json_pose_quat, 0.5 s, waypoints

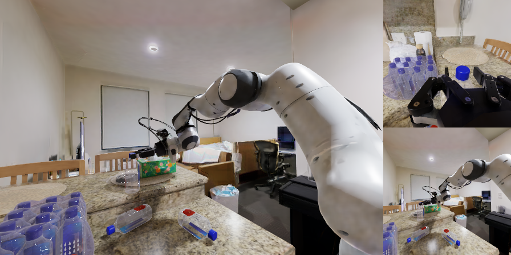R 760 90 285, 35 92 -17, 93 -36 1, 59. Camera 32 397 400, 72 -70 2, -70 -72 -2
{"arm": {"position": [0.760, 0.090, 0.285], "rotation": [0.363, -0.628, -0.437, -0.533], "gripper": 0.059}}

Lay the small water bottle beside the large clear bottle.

{"arm": {"position": [0.764, 0.092, 0.285], "rotation": [0.365, -0.631, -0.434, -0.529], "gripper": 0.000}}
